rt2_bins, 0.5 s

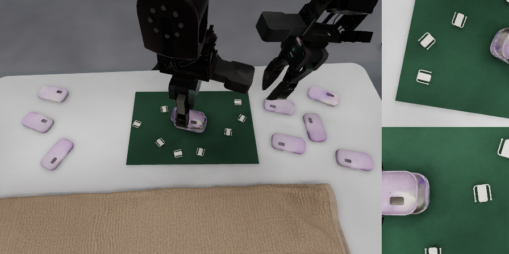R 408 -23 41, 0 0 -100, 95 -30 0, 47. L 368 189 80, 3 -24 -97, -99 -14 0, 29. Camera 715 -23 559, -47 1 -88, 4 100 -1

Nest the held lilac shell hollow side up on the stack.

0 129 131 122 128 128 128 157 128 128 128 128 128 128 176
